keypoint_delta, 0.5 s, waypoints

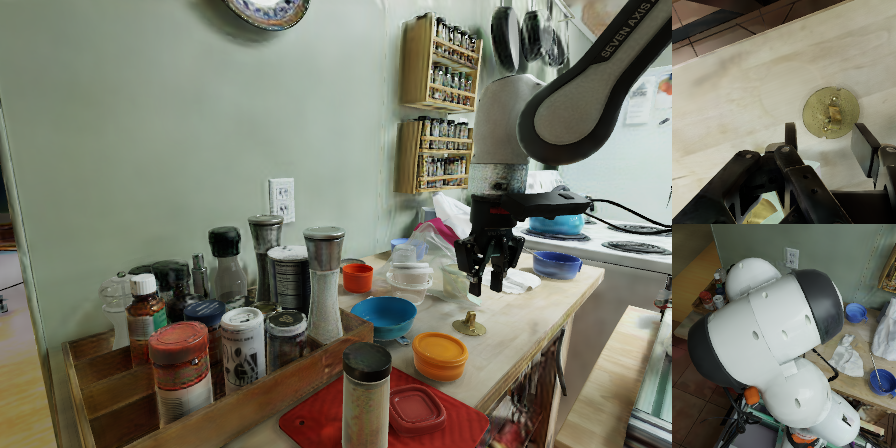R 269 222 546, -1 100 0, -93 -1 -36, 44. Camera 303, 0 19 98, 100 -1 0

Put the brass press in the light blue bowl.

R478493503501500484502501514
